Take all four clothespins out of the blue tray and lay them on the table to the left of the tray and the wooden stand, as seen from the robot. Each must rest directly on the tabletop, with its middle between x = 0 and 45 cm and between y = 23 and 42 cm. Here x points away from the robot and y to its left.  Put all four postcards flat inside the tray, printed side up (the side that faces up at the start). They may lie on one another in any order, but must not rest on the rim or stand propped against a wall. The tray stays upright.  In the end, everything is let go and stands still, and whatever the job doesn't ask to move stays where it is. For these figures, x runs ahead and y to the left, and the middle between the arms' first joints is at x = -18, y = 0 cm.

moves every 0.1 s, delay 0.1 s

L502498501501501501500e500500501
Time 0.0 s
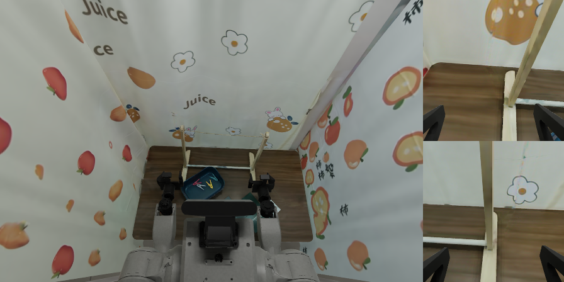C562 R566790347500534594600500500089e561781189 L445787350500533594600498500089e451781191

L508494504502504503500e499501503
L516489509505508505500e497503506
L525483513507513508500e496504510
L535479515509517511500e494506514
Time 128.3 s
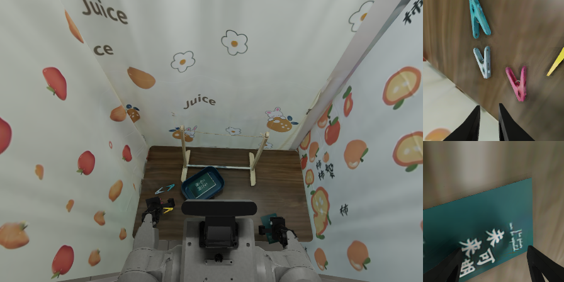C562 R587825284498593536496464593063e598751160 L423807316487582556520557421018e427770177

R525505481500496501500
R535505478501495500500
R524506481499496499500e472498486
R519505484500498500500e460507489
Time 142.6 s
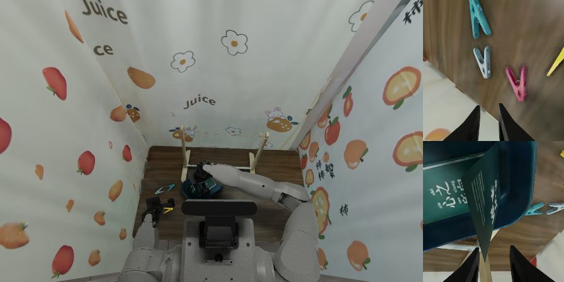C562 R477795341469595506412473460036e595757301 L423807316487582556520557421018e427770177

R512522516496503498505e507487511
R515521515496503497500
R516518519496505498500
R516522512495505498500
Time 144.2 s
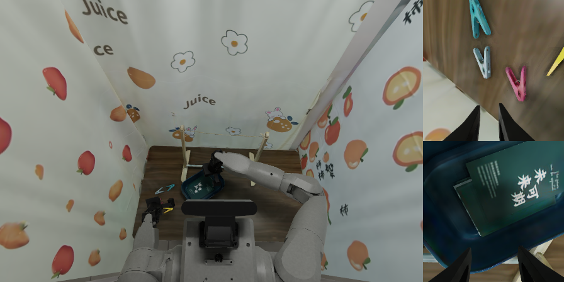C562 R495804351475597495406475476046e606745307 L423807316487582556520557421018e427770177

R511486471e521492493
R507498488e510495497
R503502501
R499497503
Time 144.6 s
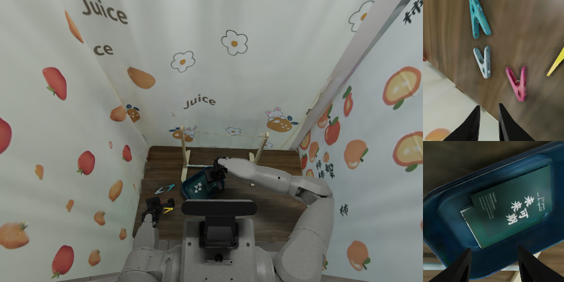C562 R499800341476597494406475475046e613742304 L423807316487582556520557421018e427770177

R499497502
hold
hold
hold
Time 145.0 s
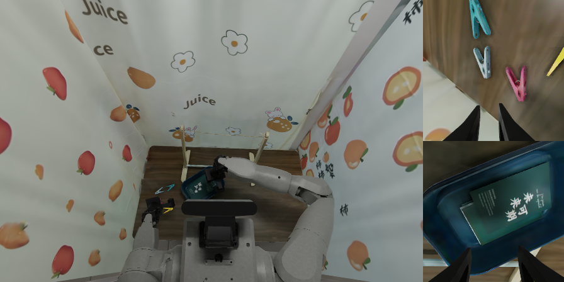C562 R499799342475597494406475476046e613742304 L423807316487582556520557421018e427770177

hold
hold
hold
hold
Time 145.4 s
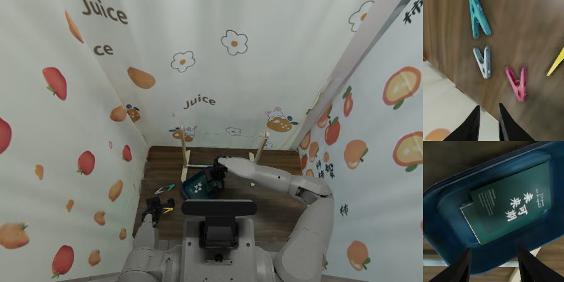C562 R499799342475597494406475476046e613742304 L423807316487582556520557421018e427770177

hold
hold
hold
hold
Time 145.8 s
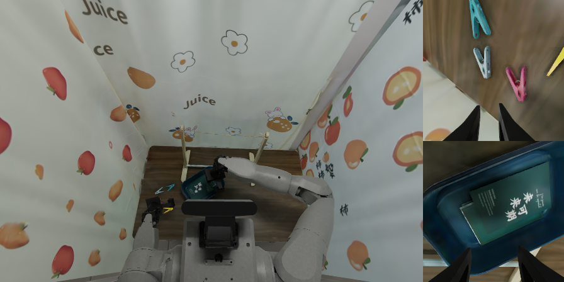C562 R499799342475597494406475476046e613742304 L423807316487582556520557421018e427770177

hold
hold
hold
hold
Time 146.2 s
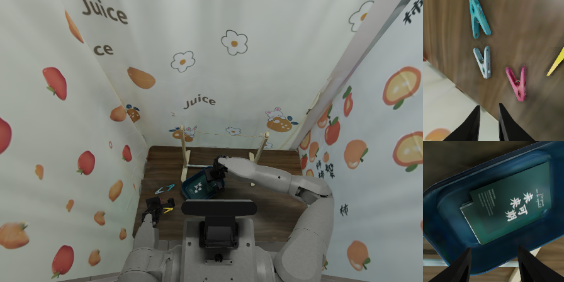C562 R499799342475597494406475476046e613742304 L423807316487582556520557421018e427770177

done
